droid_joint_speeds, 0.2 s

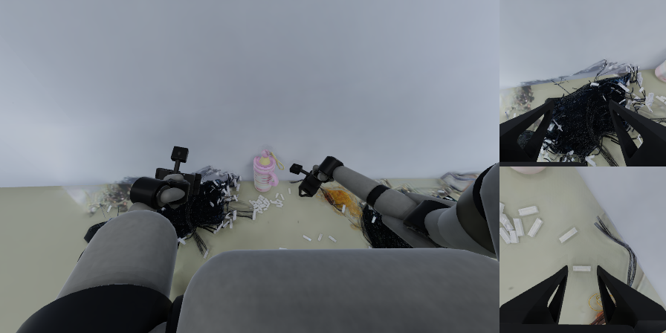R joints -21 30 -35 -82 -8 49 -45, 534 -191 22, 15 20 -97, 80 -61 0, 47. L joints 26 39 18 -148 39 65 18, 462 290 200, 74 12 -66, -3 -98 -21, 89. Torso joints 693. Base. Camera 63 62 678, 69 -1 -72, -1 -100 0

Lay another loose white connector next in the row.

[0.00, -0.05, 0.02, 0.09, -0.04, -0.06, 0.00, 0.47, 0.00, 0.00, 0.00, 0.00, 0.00, 0.00, 0.00, 0.01, 0.000, 0.000, 0.000, 0.00]
